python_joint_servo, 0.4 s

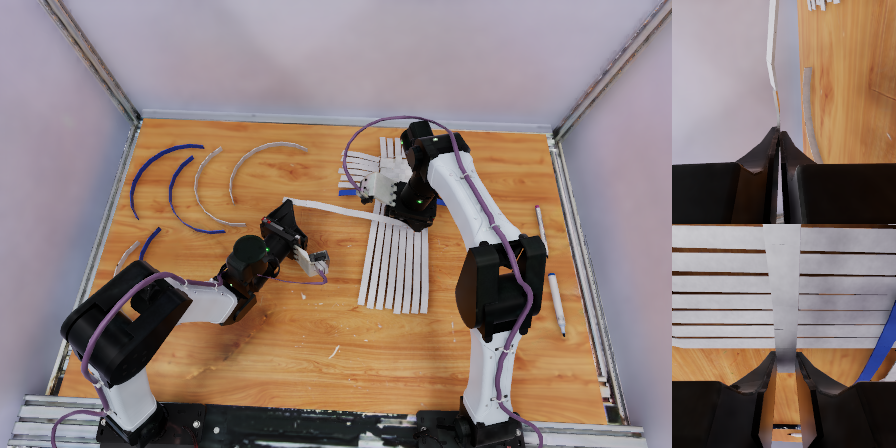R joints 13 128 112 -75 -10 -69, 406 -215 74, -6 17 -98, 99 -14 -9, 14. L joints -35 115 40 64 -5 88, 430 63 99, 85 -49 -19, -18 7 -98, 1. Camera 49 -48 855, 41 1 -91, 2 -100 0
right.servo_j([0.219, 2.232, 1.952, -1.310, -0.174, -1.207])
right.gripper.move(0.014)
left.servo_j([-0.616, 2.003, 0.706, 1.119, -0.087, 1.530])
left.gripper.move(0.001)

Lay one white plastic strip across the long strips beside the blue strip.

right.servo_j([0.192, 2.265, 1.983, -1.409, 0.020, -1.226])
right.gripper.move(0.000)
left.servo_j([-0.631, 2.035, 0.751, 1.067, -0.295, 1.608])
left.gripper.move(0.000)
